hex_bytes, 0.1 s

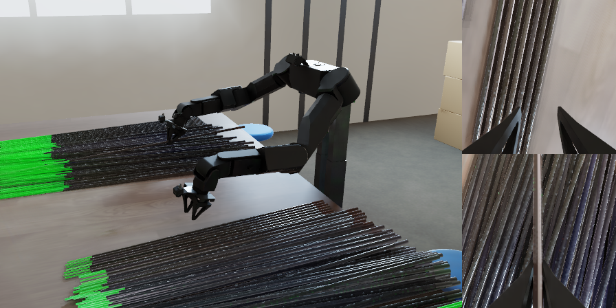R -294 700 2082, -43 87 -25, -51 -1 86, 9. L -135 717 1380, -36 93 -2, -61 -22 76, 42. Camera 805, 0 34 94, 100 0 0

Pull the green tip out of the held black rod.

86A8068427E27F985FFFF7EE82280982280385F93F
